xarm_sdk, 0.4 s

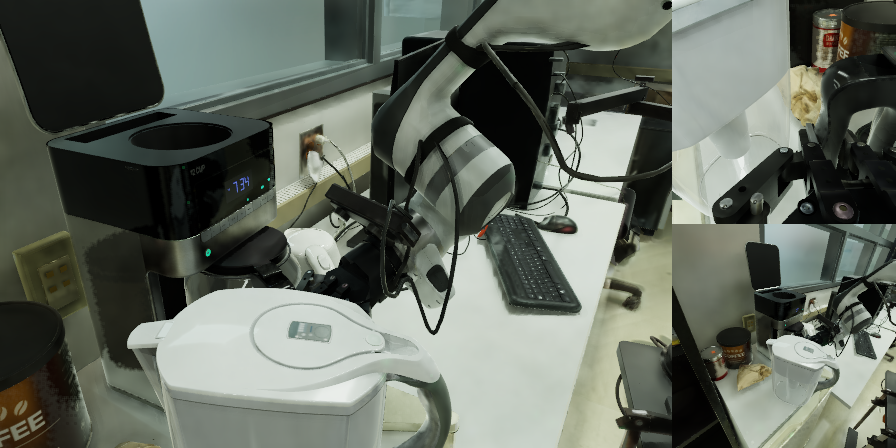R 624 95 277, 53 76 -37, 81 -59 -6, 20. Camera 407 512 654, 31 -84 -44, -94 -35 0
arm.set_servo_cartesian([624.4, 94.6, 277.1, -171.4, -67.9, 45.9])
arm.set_gripper_position(190)

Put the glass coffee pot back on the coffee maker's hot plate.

arm.set_servo_cartesian([674.7, 108.9, 271.3, -171.9, -67.2, 40.0])
arm.set_gripper_position(0)
